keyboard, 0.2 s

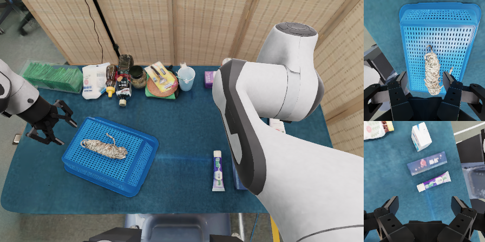R 201 577 207, 0 97 -23, -33 -21 -92, 85. L -378 608 206, 26 94 -24, 36 14 92, 58. Camera 850, 0 93 38, 100 0 0

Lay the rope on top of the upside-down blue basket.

esc
